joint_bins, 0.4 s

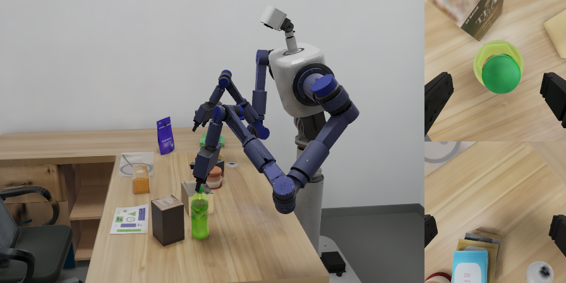R joints -69 99 76 -140 -36 119 25, 395 -326 224, 40 -31 -86, -61 -80 0, 81. L joints 23 60 -41 -113 -54 106 -36, 442 330 220, 21 -10 -97, -41 -91 1, 62. Camera 562 1773 913, -10 -93 -34, -99 11 0

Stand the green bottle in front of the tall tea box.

128 128 128 128 128 128 128 255 118 109 101 111 97 151 132 255
